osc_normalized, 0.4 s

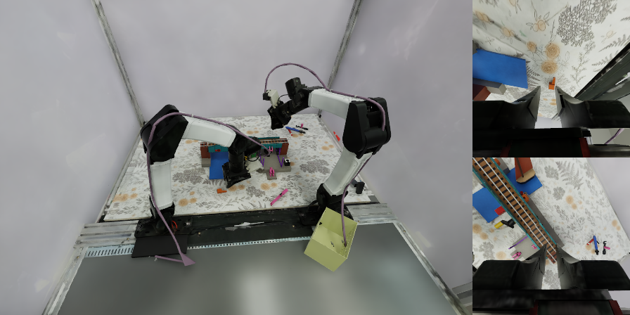R 373 -163 188, 51 50 -70, 80 -58 16, 20. L 166 58 51, 11 -1 -99, -97 -20 -10, 35. Camera -381 67 707, 73 -6 -69, -8 -100 0

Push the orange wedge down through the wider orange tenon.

[0.000, 0.000, 0.000, 0.000, 0.002, -0.004, 0.52, -0.002, -0.007, -0.049, 0.010, 0.046, -0.009, 0.19]
